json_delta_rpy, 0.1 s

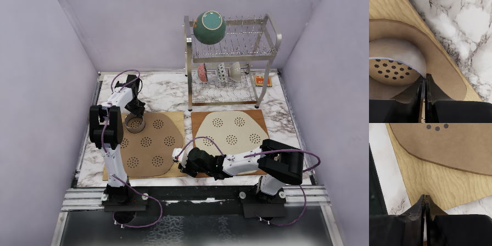R 118 51 31, 19 75 -64, 97 -25 0, 0. L 416 273 51, 21 14 -97, 82 -57 9, 5. Camera -165 40 972, 50 0 -87, -1 -100 0

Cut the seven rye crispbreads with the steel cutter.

{"left": {"position": {"x": 2.0, "y": 0.0, "z": 2.6}, "rotation": {"roll": 0.3, "pitch": -0.1, "yaw": -2.9}, "grip": 0.00}}
